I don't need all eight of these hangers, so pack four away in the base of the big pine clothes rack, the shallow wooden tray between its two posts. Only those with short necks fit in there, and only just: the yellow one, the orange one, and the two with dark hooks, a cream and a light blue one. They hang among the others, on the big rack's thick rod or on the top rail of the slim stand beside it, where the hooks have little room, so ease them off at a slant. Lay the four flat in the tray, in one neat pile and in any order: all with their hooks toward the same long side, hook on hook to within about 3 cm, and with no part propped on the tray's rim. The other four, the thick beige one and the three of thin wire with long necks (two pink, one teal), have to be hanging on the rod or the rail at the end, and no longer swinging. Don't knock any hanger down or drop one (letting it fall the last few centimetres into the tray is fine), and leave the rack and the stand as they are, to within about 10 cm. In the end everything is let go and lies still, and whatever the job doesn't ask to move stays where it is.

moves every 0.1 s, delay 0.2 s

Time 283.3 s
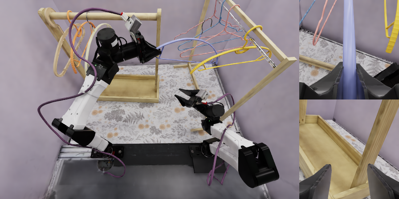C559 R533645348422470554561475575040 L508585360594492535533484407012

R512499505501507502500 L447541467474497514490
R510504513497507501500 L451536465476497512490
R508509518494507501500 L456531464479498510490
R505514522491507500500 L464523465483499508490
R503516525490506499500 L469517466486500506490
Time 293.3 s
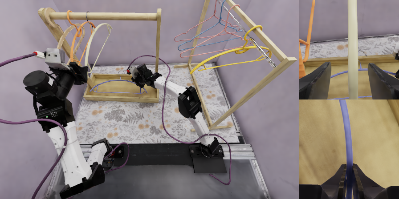C559 R470689397438563547549484586007 L424597353513499599599501487041

R503539501 L500502532
R503537501498501501494 L500498523502497500500
R502533501497501501494 L501495516503498500500
R501528500495501502494 L503491510504499501500
R501525498493501502494 L503493509
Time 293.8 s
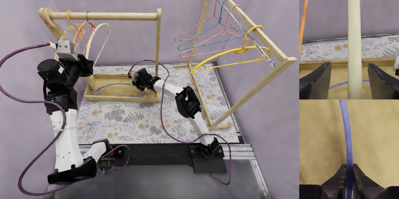C559 R471699397439564546549485586007 L425601366512503599599499488041

R501521497491501502494 L504496507502500500496
R501517497489501502494 L504496505
R501511498490501502494 L504495502501501500491
R501506498491501502494 L504495501501501500493
R502503496493501502494 L504496501501501500490
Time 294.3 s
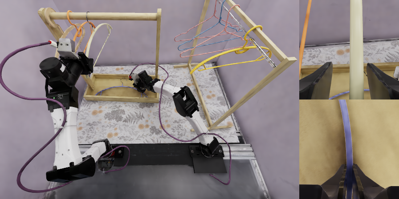C559 R471707397438567541549491587007 L424601369511501599599500489038

R501502496495501501494 L504495501501501500494
R501503496496501501494 L504495501501501500491
R501503497497501500494 L503495500501501500494
R500502498497501500494 L501494499502500500475
R501502498 L500493498502500500478
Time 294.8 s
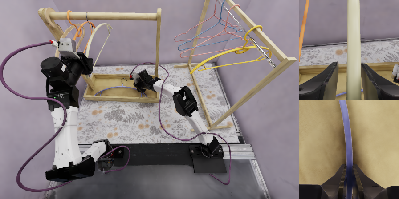C559 R471708397437568538549497587007 L425601369512502599599500488024

L500493498502500500488
R501501499 L501493498502500500491
R501501500500500500518 L501494498502500500491
R501500500500500500518 L500497499501500500491
R501500500500500500517 L500494498
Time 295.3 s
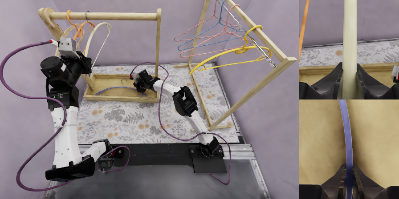C559 R471708396437569537549499587007 L425600369512501599599500488011

R501500501 L500489496
R502492500 L500485493
R502482499 L499487492
R505473497501500500506 L498493491497500499491
R508462496501500500506 L498494491496500499491
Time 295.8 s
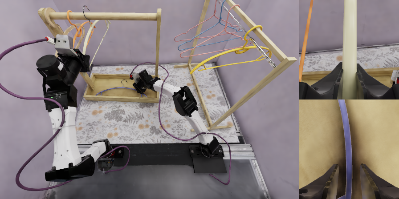C559 R471708396437569536549499587024 L426596368512498599599501488011

R511455494501500501510 L498496489495500499491
R513445493502500501506 L497497489495500499491
R510450495503500502500 L496499482496500499491
R507463495503500501500 L496500476497501499491
R504479495 L496501470
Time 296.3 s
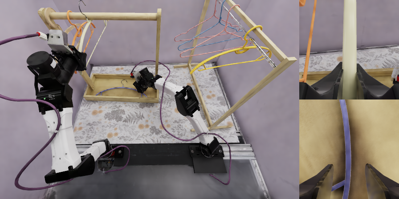C559 R474702395438570536550500587035 L426589364511498599599501489011

R504490494 L499502465498502500491
R504492494 L503503473498503499491
R503491495 L506505484498504499491
R503491495 L505506495497504499491
R502491496 L503507500497503499491
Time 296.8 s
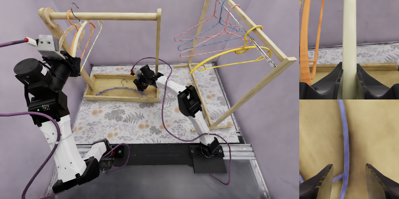C559 R474697395437569537550500586035 L423588355508498600600501492011

R501492498 L501507500497502499491
R499495500 L500507501497501499491
L500507501497501499491
R500504500 L500506501
R500503501 L500503500
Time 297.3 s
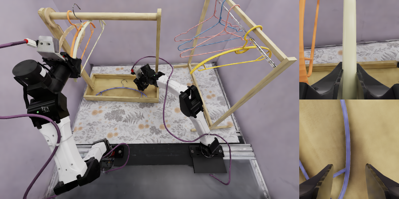C559 R475694394437569537550500586035 L424587353511499599599501489011

R500503502
R500503501
R500503501
R500503501
R500502501
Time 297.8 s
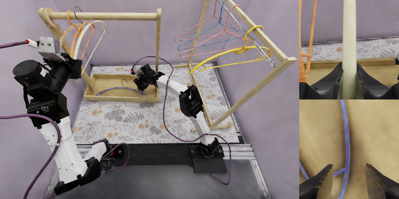C559 R475694394438569537551499586035 L424589353512500599599500488011

R500502501
R499502500
R499502500
R499502500
R500502501
R500502501
R500502501
R499502500
R499502500
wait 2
R498497495502499502500 L504505496498502500491
R496492489505497504500 L508510492496503500491
R495484481508496507500 L513518486492506499491
R493466476513494511500 L517526483489508499491
R490442476519492518500 L523534478485512498491
R490428478523491524500 L527539476482514498491
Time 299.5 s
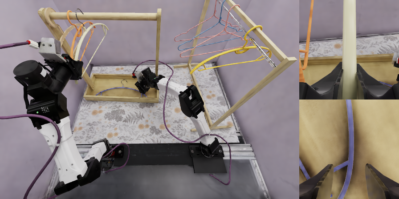C559 R478700390439571536550500587035 L425591352513504599599498487011

R497427483524489527500 L528544478478515497491
R503433486523489528500 L528547481476515496491
R509438489522488528500 L527547482476516495491
R515441490522487528500 L529547483476517494491
R521440493523487527500 L528547486475517493491
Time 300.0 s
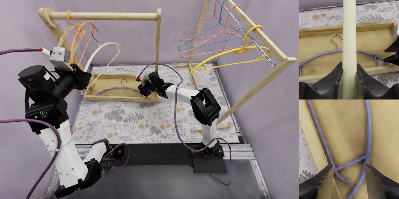C559 R479686380423549541542492590035 L432602344525522594597491476011

R523437491524487527500 L529546486475518493491
R524436487525486526500 L530543486476519492491
R526437483526486525500 L530540485477519491491
R526441482525486523500 L530535486479519490491
R526445481524487521500 L531533488481519488491
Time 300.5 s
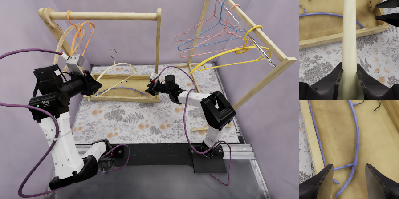C559 R490674377410518539536483592035 L440617342542544579591475466011

R522451480522488517500 L530528489485518488491
R520457479519489515500 L528525491487517487491
R517462480516491512500 L525521492489515488491
R515468481514492510500 L523518493490514488491
R511476485509494507500 L519514492493512491491
